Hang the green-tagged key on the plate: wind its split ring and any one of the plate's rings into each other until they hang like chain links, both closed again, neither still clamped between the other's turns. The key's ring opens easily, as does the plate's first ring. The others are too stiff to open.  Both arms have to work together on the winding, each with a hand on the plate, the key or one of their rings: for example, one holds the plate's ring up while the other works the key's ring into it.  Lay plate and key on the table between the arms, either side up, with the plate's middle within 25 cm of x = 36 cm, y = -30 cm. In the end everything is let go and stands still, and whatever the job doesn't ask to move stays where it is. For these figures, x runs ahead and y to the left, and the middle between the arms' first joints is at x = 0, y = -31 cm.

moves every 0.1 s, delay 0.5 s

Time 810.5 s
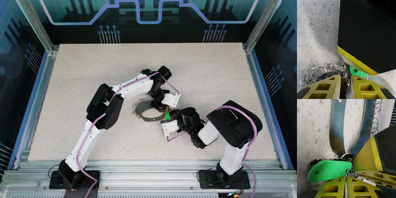C559 R522730370454552572474415546003 L519730373539590483459500409014

L497501497497499499500
L497502497497499500500
L499502496
L500501497
L500501497
L500501497
L500501498
L500501498
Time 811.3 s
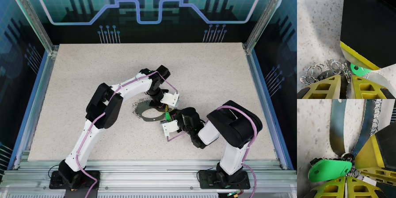C559 R522730370454552572474415546003 L518730373541589482460499408014

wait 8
L498500500
L498499500
L498499500500500500495
L498499500500501500495
L499499500500501500494
L499498499500501500495
L499498500500501500495
hold
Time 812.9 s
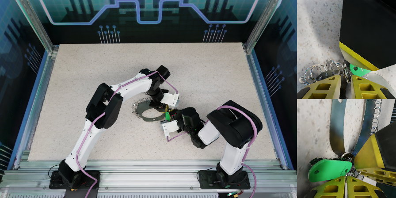C559 R522730370454552572474415546003 L518730373541589481460499408013

hold
hold
L500498500500500500505
hold
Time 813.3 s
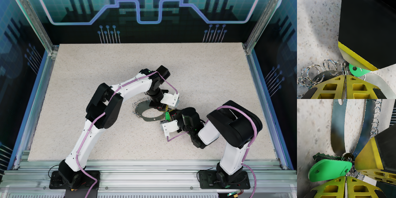C559 R522730370454552572474415546003 L518730373541589481460498408003

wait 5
L503497500500501497500
L506495501499502493500
L506495501498502489500
L507495501497502486500
L507495500496502484500
L507495501497502484500
L507495501498502485500
L506495501498501485500
L506495501498501485500
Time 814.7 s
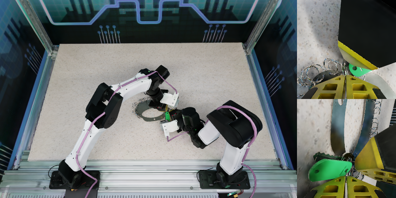C559 R522730370454552572475415546003 L518730373543588479460498408003

L506495501498501485500
L506495501498501485500
L506494501498501485500
L505494502498501484500
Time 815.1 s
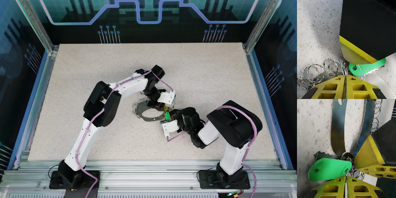C559 R522730370454552572474415546003 L518731373552581474460497408003

L505494501498501484500
L505495501498501484500
L505495501497501484500
L505495502497501484500
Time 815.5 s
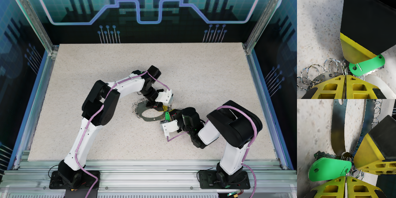C559 R522730370454552572474415546003 L518731373560574471460497408003

L505495502497501483500
L505495501496501482500
L505496502495501482500
L505497502495501483500
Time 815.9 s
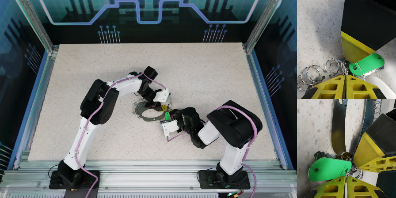C559 R522730370454552572474415546003 L518731373567567469460497408003

L504498501495501483500
L503501500495501486500
L501503499495501488500
L501503499496500491500
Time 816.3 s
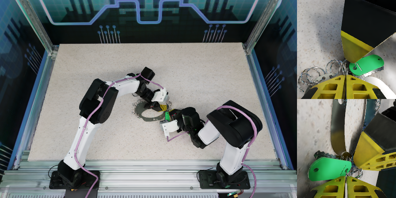C559 R522730370453552571475415546003 L518731373572561467460498408003

L502503499497500492500
L502503499497500492500
L502503500497500493500
L502503499497500494500
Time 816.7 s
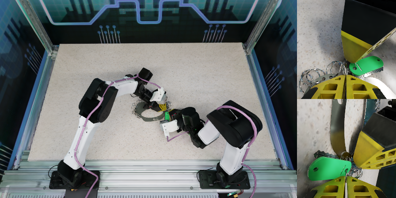C559 R522730370453552571475415545003 L517730373576554465460498408003

L502503499497500494500
L502503499497500494500
L502503500498501496500
L502503500
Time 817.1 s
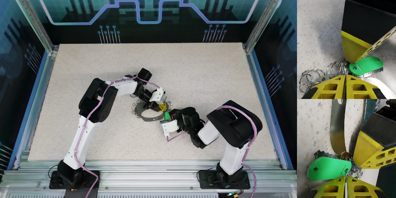C559 R522730370453552571475415545003 L517730373578552465460498408003

L502503499
L502503500
L501503500
L501503501
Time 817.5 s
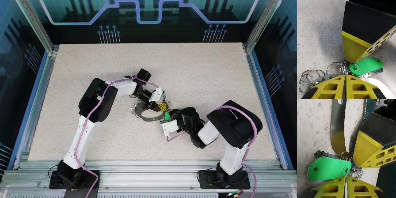C559 R522730370453552571475415545003 L517730373580548464460498408003

L501502501
L501502502
L500502503
L500502502
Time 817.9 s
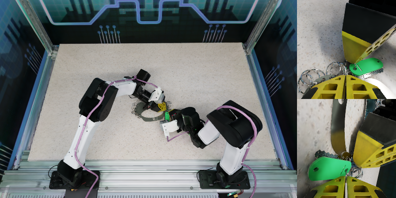C559 R522730370453552571474415546003 L517731373581546463460497408003

L499502502
L499502502
L499502502502499501514
L499502502502499501507
L499502501
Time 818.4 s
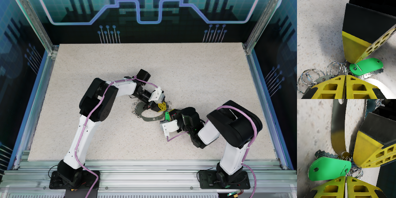C559 R522730370453552571475415546003 L518731373581545463460497408003

L498503500
L498503500
L498503500
L498503499
L498503499
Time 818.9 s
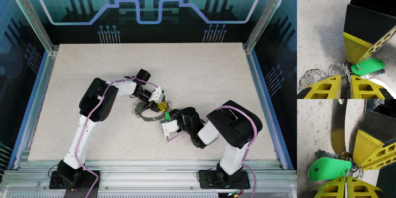C559 R522730370454552571475415546003 L518730373581545463460499409011

L498503499
L498502499
L498502499
L498502499
L498502499
L498501500
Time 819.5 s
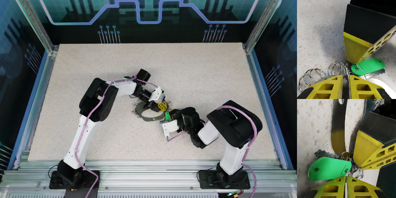C559 R522730370454552572475415546003 L518730373582545464460499409009

L498501500
L498501500
hold
hold
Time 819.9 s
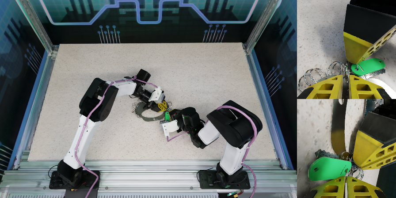C559 R522730370454552572475415546003 L518730373582545464459500409009

hold
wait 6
L498503499500500504500
L496506498500500507500
L495506499501500509500
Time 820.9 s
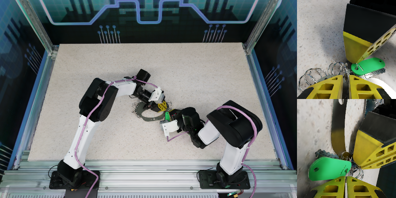C559 R522730370454552572475415546003 L518730373582545464460500408009

L494506499502500511500
L495505499503500512500
L496504499503501511500
L498501498503502511500
L498500498503502510500
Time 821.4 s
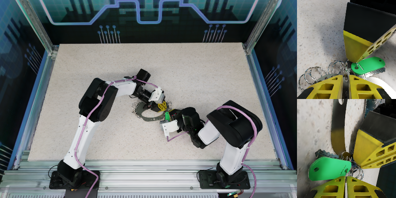C559 R522730370454552572475415546003 L518731374581547465460499408009

L497500498503501510500
L497499499503501510500
L497498499502501510500
L497498499502501510500
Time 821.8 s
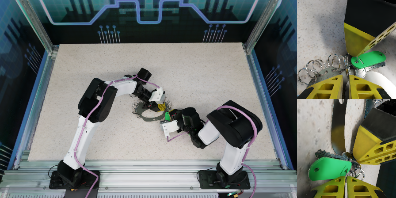C559 R522730370454552572475415546003 L516732374576556467462498408009

L497497499502501510500
L498497499502501510500
L498496499502501509500
L498496499502501509500
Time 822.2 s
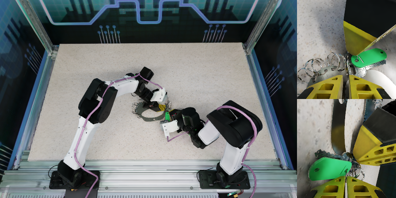C559 R522730370454552572475415546003 L516732374570565470462498408009

L498496498502501509500
L499495498502501509500
L499495498502500509500
L499494498502500508500
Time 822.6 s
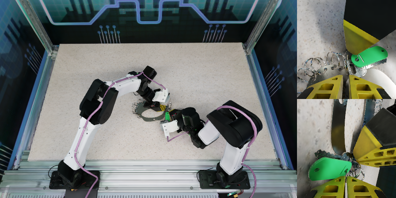C559 R522730370454552572475415546003 L516732374563572472462498408009

L500494498502500508500
L500493497501500508500
L501493497501500508500
L502492497500500508500
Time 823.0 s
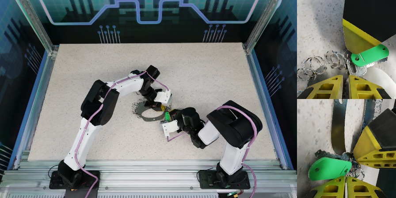C559 R522730370454552572475415546003 L516732374556579475461498408009

L504491496500500506500
L507491496499500505500
L513490495499501501500
L517490495499501500500
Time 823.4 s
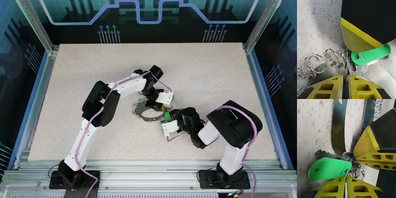C559 R522730370454552572475415546003 L515732374547586479461499408009

L521489495498502496500
L525489496498503493500
L524489496497503491500
L522490496496502490500
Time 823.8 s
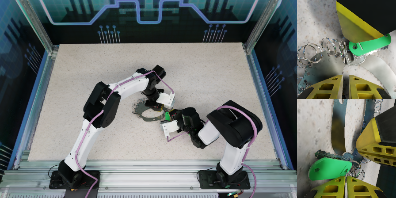C559 R522730370454552572475415546003 L512732375535592484463498407009

L521491496496502490500
L521490496496502490500
L521491496496502490500
L521490496496502490500
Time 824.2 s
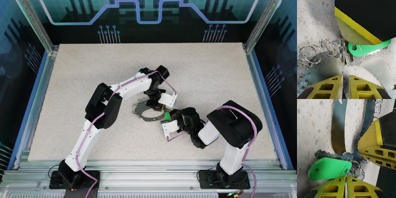C559 R522730370454552572475415546003 L512731375530595486462499407009

L520491495495502490500
L518492493495502491500
L513494492495502492500
L509496493496501494500
L506497496497501496500
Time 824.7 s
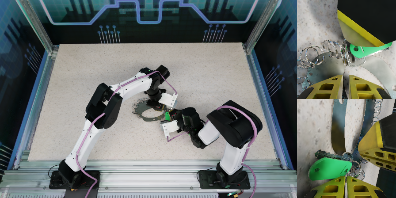C559 R522730370454552572475415546003 L513731375530595487462499407009

L504498498498500497500
L502499500
hold
hold
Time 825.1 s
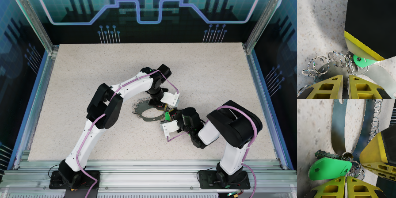C559 R522730370454552572475415546003 L516730374534593485461499408009

L500500502
L500500502
L500500502
L500500502
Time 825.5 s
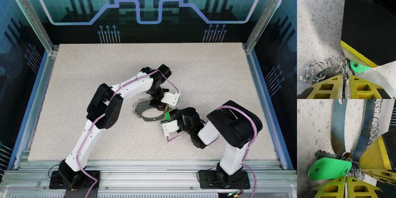C559 R522730370454552572475415546003 L518729373537591482460498408009

L500500502
L500500502
hold
hold
L499500501501500501509
L499500501501500501509
L499500501501500501505
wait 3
L500501501
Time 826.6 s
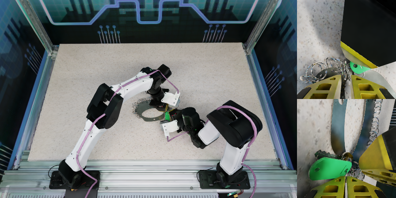C559 R522730370454552572475415546003 L518729373537591482461498408015

L501502501
L501503501
L501503500
L501503500
L501503499
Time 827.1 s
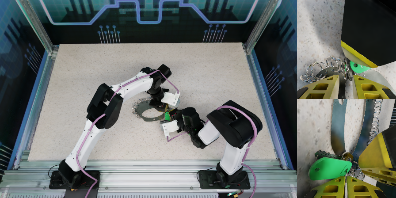C559 R522730370454552572474415546003 L517729373537591482461498408018

L501502499
L501502500
L501502499
L501502499
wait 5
